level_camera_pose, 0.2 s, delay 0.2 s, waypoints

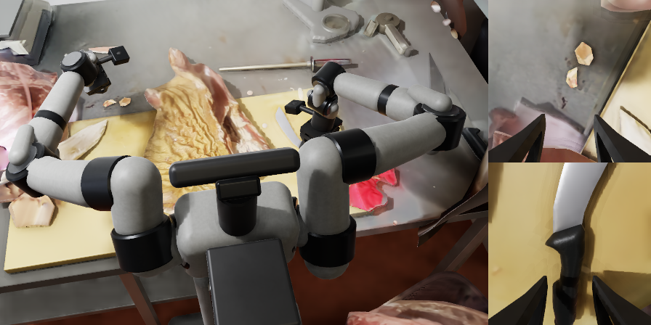R 195 984 761, -6 99 -8, 68 10 73, 41. L -398 909 926, 1 91 42, 49 36 -79, 43. Camera 1040, 0 81 59, 100 0 0
R549746440494599492568510573041 L401727482501591542549536421043

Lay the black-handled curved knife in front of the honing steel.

R548748441493600494568509573042 L401727482501591542549536421044
